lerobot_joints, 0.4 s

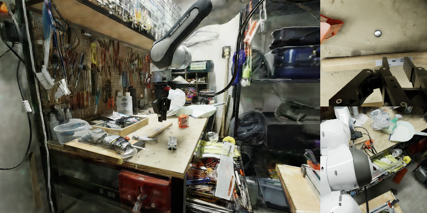R joints -10 23 -3 -105 2 128 -12, 624 -143 70, -2 1 -100, 6 100 1, 30. Camera 297 484 252, 47 -87 -17, -88 -47 -1
{"j1.pos": -10.3, "j2.pos": 22.8, "j3.pos": -3.1, "j4.pos": -104.7, "j5.pos": 1.9, "j6.pos": 128.5, "j7.pos": -11.7, "grip.pos": 34}

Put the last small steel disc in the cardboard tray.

{"j1.pos": -11.4, "j2.pos": 19.3, "j3.pos": -3.8, "j4.pos": -111.3, "j5.pos": 1.8, "j6.pos": 133.0, "j7.pos": -13.3, "grip.pos": 34}
